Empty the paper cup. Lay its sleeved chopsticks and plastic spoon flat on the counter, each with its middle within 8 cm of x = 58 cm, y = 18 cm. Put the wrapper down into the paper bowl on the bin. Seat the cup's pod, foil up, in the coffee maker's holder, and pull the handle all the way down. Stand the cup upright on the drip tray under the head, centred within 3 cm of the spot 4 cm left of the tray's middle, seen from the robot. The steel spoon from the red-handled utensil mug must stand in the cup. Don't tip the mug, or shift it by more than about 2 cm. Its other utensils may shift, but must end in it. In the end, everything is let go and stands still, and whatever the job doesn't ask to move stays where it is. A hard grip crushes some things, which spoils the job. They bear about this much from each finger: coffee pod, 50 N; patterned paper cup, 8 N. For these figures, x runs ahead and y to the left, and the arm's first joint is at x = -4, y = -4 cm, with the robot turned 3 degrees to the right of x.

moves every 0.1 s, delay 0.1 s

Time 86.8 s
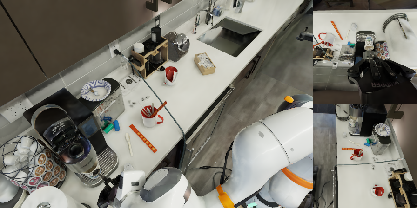C552 R459676301449570550433503426013e601607312

R478516519499500499490
R472522522497500498490
R469526522496500497490
R469528520495499496490
R471528516494499495490
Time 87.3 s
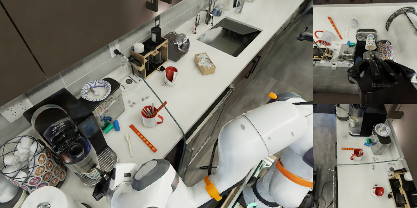C552 R451682310450571550432504427013e593610318

R473526514494499494490
R475525512494498493490
R476524512493498492490
R479524511493498490490
R481524510492498489490
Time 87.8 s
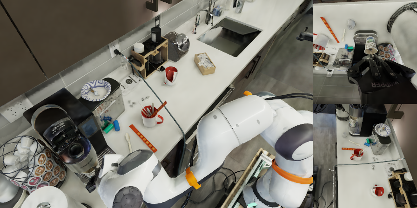C552 R443692317455577545432502427013e583617325

R484524507491498488490
R486524505490498488490
R489521503490498489490
R491517501491498490490
R494510499493498492490
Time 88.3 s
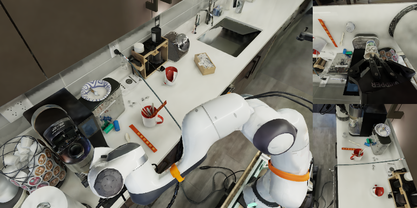C552 R438700320463585538432503427013e575623330

R496504497495498495490
R499500495497498496490
R501498495498499497490
R502497496498499497490
R502497497498499497490
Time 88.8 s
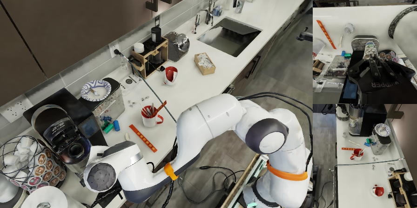C552 R437703320466588535433503426013e572626332

R501497499498499498527
R501498500499499499527
R501499500500499499526
R501501501500500500516
R501501501500500500507
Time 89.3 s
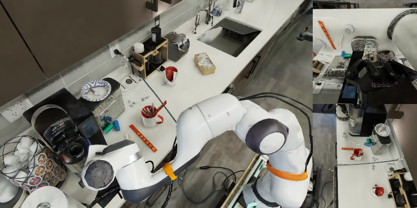C552 R437702320468589533434504425036e572626331

hold
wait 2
R506491494
R512482488
R519475484502497499500
R526469482505494498500
